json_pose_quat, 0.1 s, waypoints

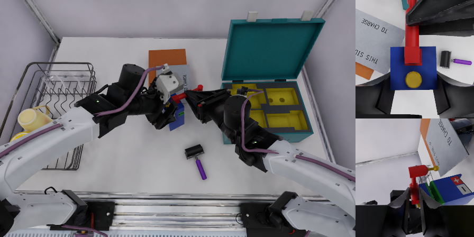R 322 -35 207, 85 45 -26, -26 -8 -96, 17. L 295 29 159, 37 -71 -60, -88 -48 3, 60. Camera -1 0 728, 43 0 -90, 1 -100 0
{"right": {"position": [0.322, -0.035, 0.207], "rotation": [0.528, -0.671, 0.426, -0.299], "gripper": 0.017}, "left": {"position": [0.295, 0.029, 0.159], "rotation": [0.241, 0.772, -0.449, 0.380], "gripper": 0.060}}

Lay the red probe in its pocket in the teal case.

{"right": {"position": [0.323, -0.033, 0.234], "rotation": [0.554, -0.652, 0.423, -0.299], "gripper": 0.001}, "left": {"position": [0.295, 0.031, 0.156], "rotation": [0.231, 0.780, -0.444, 0.377], "gripper": 0.040}}
